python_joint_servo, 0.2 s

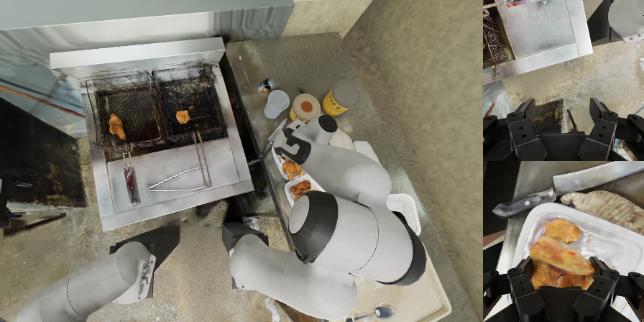R joints -24 11 0 -141 1 152 -106, 438 -446 75, -1 1 -100, 59 -81 -1, 68. L joints 26 -49 10 -154 8 106 78, 236 428 326, 0 0 -100, -100 4 0, 66. Camera 186 -65 965, 22 -16 -96, -5 -99 15
right.servo_j([-0.415, 0.197, -0.008, -2.457, 0.010, 2.651, -1.847])
right.gripper.move(0.068)
left.servo_j([0.456, -0.855, 0.171, -2.695, 0.131, 1.842, 1.353])
left.gripper.move(0.066)

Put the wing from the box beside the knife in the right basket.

right.servo_j([-0.409, 0.073, -0.003, -2.471, 0.005, 2.543, -1.833])
right.gripper.move(0.052)
